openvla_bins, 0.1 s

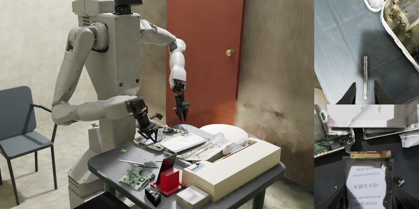R -30 181 1794, 34 85 41, 57 16 -81, 59. L 164 99 2173, 14 98 -14, -96 10 -27, 23. Camera 894, 0 -94 -34

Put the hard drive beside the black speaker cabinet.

116 130 127 129 129 130 52 128 128 128 129 128 129 68
